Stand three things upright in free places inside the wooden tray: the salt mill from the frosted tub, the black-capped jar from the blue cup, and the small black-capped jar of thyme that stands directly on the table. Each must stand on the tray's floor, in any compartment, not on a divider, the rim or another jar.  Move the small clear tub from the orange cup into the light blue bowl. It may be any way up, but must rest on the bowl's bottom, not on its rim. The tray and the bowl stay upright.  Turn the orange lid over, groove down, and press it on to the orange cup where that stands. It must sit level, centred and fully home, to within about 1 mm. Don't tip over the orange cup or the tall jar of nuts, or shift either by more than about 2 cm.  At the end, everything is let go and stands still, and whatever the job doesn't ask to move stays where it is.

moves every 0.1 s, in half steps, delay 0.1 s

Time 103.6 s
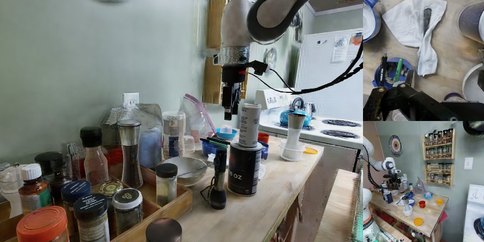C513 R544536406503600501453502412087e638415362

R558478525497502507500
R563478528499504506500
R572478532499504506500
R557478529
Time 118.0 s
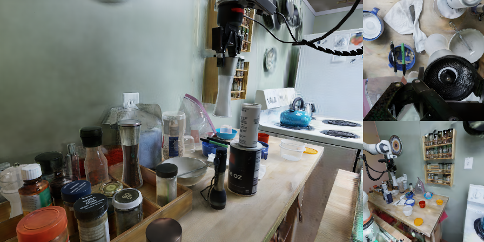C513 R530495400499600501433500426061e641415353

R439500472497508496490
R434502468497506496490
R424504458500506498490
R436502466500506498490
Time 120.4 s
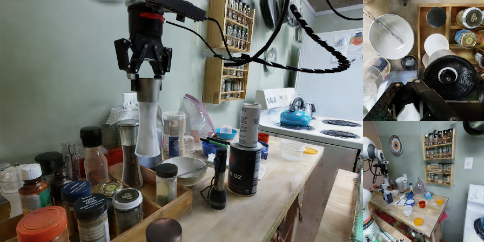C513 R478514361501600498432499426061e597431371

R476558503504506501490
R481544506505506503490
R485538505505506503490
R489534506507506503490
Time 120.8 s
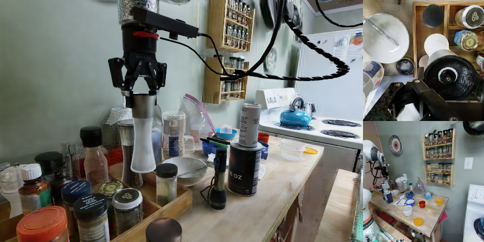C513 R475521361501600497432499427061e593434373

R495530507507504503490
R497530507509504502490
R500528508509504502490
R500522508509506502490
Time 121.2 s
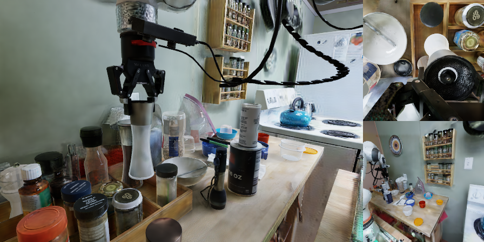C513 R475525361501600497432499427061e592435373

R504520507507506503490
R508518509507506503490
R510516508507504503490
R510512508509504502490
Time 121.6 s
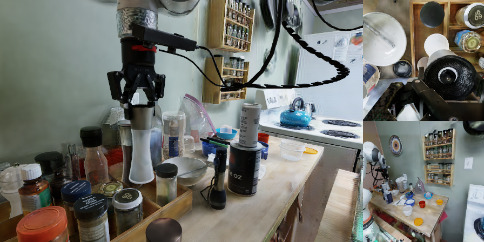C513 R475527360501600497432498427061e591435373

R508508509509504502490
R506504511509506502490
R506500511509506502490
R504500511509506502490
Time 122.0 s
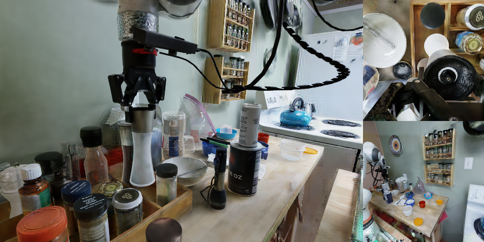C513 R476529360501600497432498427061e591435373

R504500511509504502490
R506500509506504501490
R507498505
R507496503
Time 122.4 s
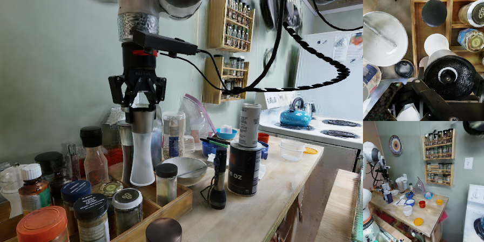C513 R476529361501600499430500428061e592435373

R504496501
hold
hold
hold
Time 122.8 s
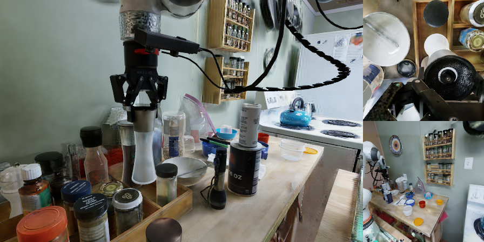C513 R476528362501600500430501428061e592434372

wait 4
R498516500
R498532500
R498546502
R498552502
R498552500
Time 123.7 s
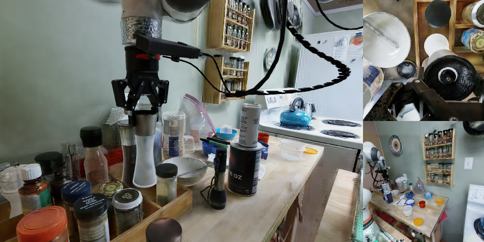C513 R477533362500600500430501428061e592434373

R496544499
R495532497
R493526497
R493522497
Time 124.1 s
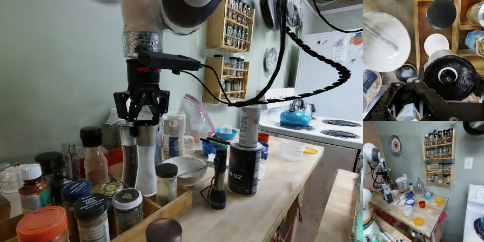C513 R477538362501600500430501428061e591436373

R493524497
R494526499
R494526499
R494522499
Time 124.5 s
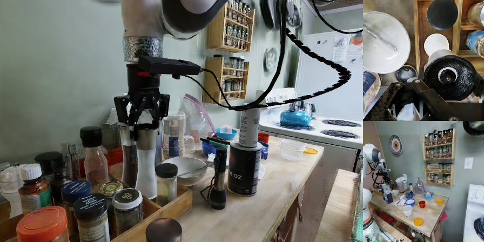C513 R478540362501600500430501428061e591436373

R493516497
R493510497
R493508497
R493508497
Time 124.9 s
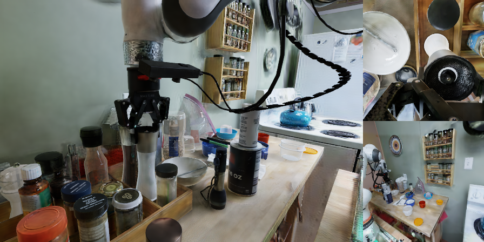C513 R478541363501600500430501428061e590436374

R493508497
R493508497
R493508497
R493508497
R493508497
R493508497498500500515
R495506497498500500515
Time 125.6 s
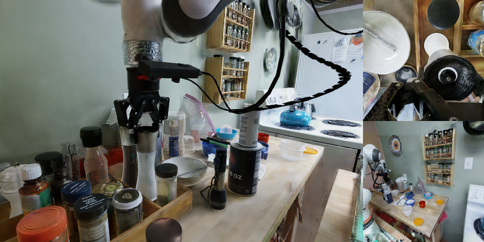C513 R477541363500600501430501428061e590437374

R497506496498500500515
R502502498500500498508
R504494501
R504490501
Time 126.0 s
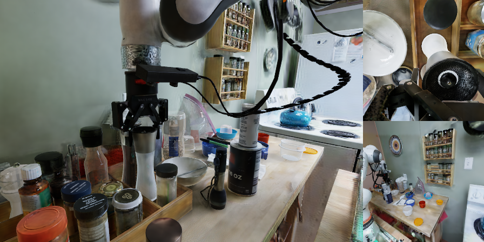C513 R476544362500600499430500428076e589438374

R507490503
R509492502
R511494502
R511494502
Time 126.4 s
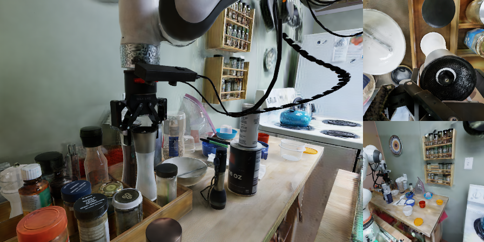C513 R475543362500600499430499429076e589438374

R511494502
R508484500
R506474501
R509452502
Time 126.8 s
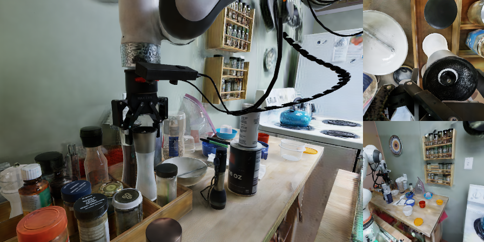C513 R476542362501600500430501428076e589437374

R511434504
R529420511495500497500
R548414517491500496500
R568428525486498493500
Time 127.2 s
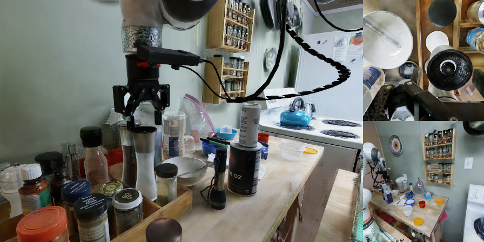C513 R479531364502600502429502429076e593434373

R582446534486496493500
R589466535486496491500
R599482533486496491500
R602490532484496491500
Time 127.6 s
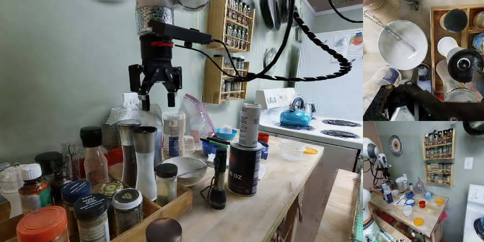C513 R489523370507600497429502430076e601428372

R607494533484496491500
R587496525489496494500
R587496525489496494512
R589494525487496495512
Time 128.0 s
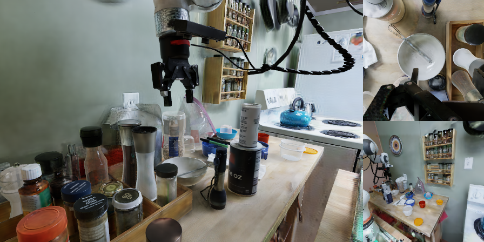C513 R499521374511599492429503429077e608424372

R596492530486496493508
R581494528487496497500
R582492530487498497500
R586492532487498497500
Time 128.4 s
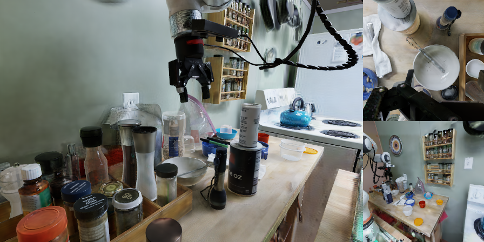C513 R512520379517598487430503429087e615421370

R595492534487498495500
R577494527487498497500
R579494527487498497500
R581492528487498497500
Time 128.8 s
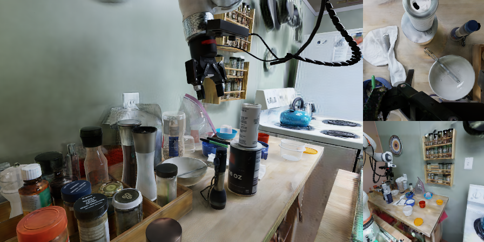C513 R524518385522596483430504429087e620418368

R590492531485498497500
R573494526487498498500
R575492526485498499500
R579492527485498499500
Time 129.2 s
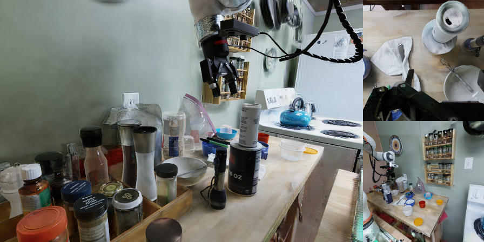C513 R535516390527594479430504429087e625417366

R586492530485498497500
R570494525487498498500
R571496526485498499500
R573498526485498499500
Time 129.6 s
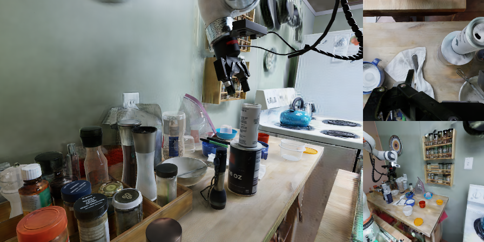C513 R546515395531592475430505429087e628416364

R582498532485498499500
R564500526488500500500
R568504531488498500500
R570510535487498498500
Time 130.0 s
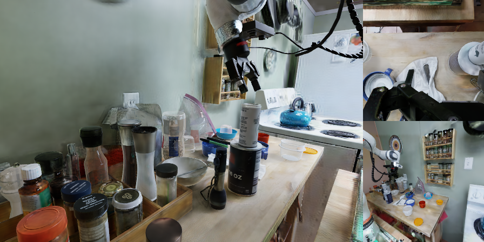C513 R557514400534589470430503429087e631416364

R578514543487498497500
R563514538489498498500
R562520543489496498500
R564524546489496496500
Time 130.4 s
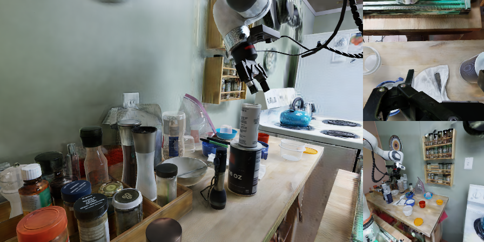C513 R567515406537586465429502430087e632415364

R572530553489496494500
R556528546489496496500
R555534548489496496500
R555538552487496497500
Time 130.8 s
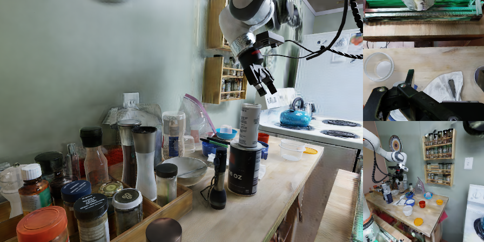C513 R576517412541583462429503430087e632416367

R563542559487496495500
R551536549487496497500
R553538550487496497500
R556538554487496497500
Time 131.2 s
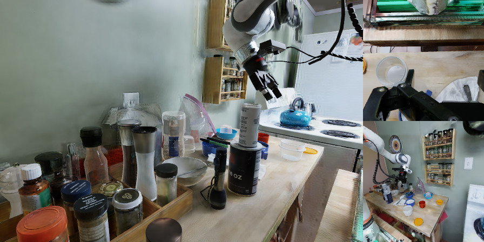C513 R585521419544579459429503429087e630416371

R561540561487496495500
R549534551487496497500
R548534556487496497500
R549534559487496495500
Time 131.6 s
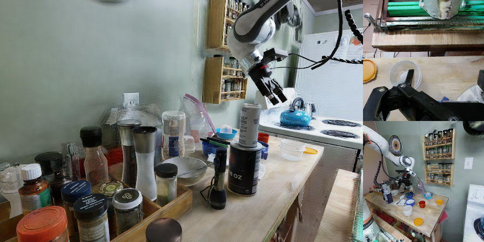C513 R595526426548576455429503429087e629418376

R556536566487496495500
R544532556487498497500
R546534558485498497500
R549534561485498495500
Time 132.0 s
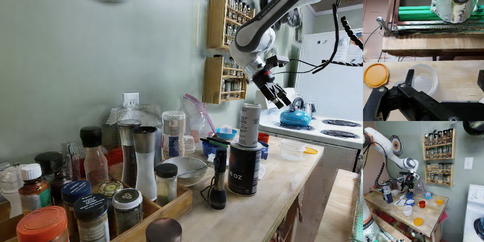C513 R604529433551571452429503429087e627420383

R557538568485496495500
R544534558487498497500
R547536560487498497500
R550536563485498497500
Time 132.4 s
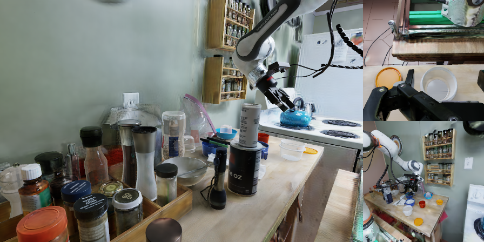C513 R612533441554567449429503429087e626423390

R557538568485496495500
R546534558487498497500
R549540559487498497500
R551544561485498497500
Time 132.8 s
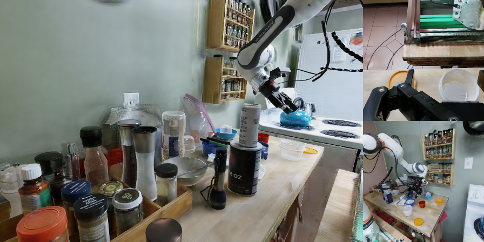C513 R621537448557562446430503429087e624427397

R557546568485496495500
R544540554487498497500e477546560
R539554551487498498500e476552562
R537566550487498498500
